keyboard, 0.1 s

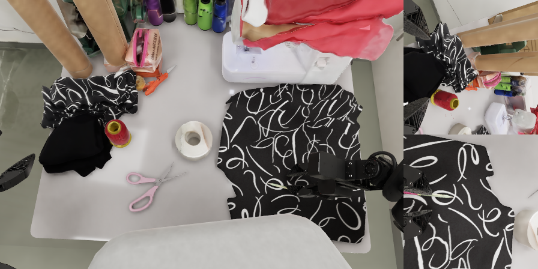R 234 782 105, -46 88 8, 16 -1 99, 25. L -400 633 171, 44 55 71, 85 0 -53, 92. Camera 822, 0 96 28, 100 0 0

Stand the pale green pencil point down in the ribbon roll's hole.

R> d8 r1 s6 e2 x1
